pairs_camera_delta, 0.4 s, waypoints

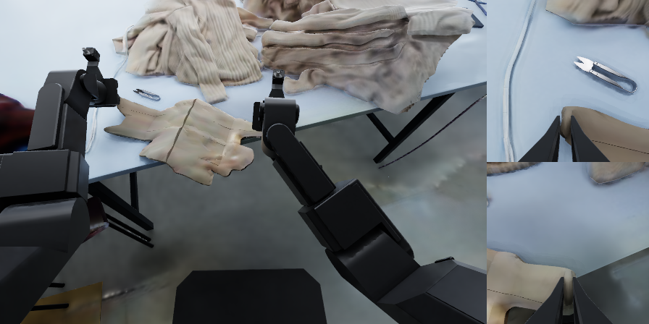R 78 -114 593, 6 -11 99, 100 8 -5, 9. L -379 -188 640, -4 -11 99, 100 -5 4, 11. Base. Camera 507, 0 -51 -86

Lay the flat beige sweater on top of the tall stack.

R: position x=+0 y=-26 z=-38 rotation rx=+4.7 ry=+1.0 rz=-0.8 grip=-9 | L: position x=+11 y=-31 z=-40 rotation rx=+5.5 ry=+1.6 rz=+0.9 grip=-11 | base forward=+0 left=+0 turn_left=+0.0
